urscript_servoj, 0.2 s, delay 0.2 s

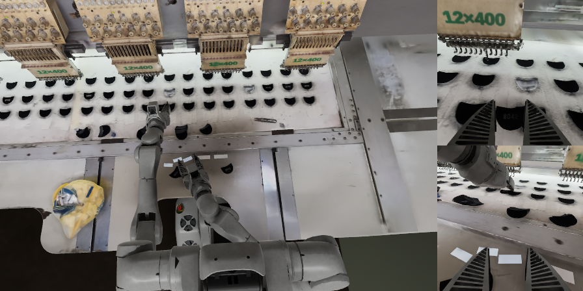R joints -90 -2 -47 -119 3 -43 -30, 425 143 17, 79 30 -53, 35 -94 -1, 62. L joints 61 8 1 -97 -16 50 8, 709 263 18, 82 2 -57, 5 -100 4, 50. Camera 32 26 1214, 35 -2 -94, -6 -100 0
servoj([-1.5624, -0.0308, -0.8250, -2.0761, 0.0493, -0.7442, -0.5262]) # right
rq_move(124) # right
servoj([1.0726, 0.1456, 0.0133, -1.6957, -0.2719, 0.8653, 0.1369]) # left
rq_move(149) # left

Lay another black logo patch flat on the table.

rq_move(122) # right
servoj([1.0726, 0.1447, 0.0119, -1.6969, -0.2751, 0.8741, 0.1319]) # left
rq_move(166) # left
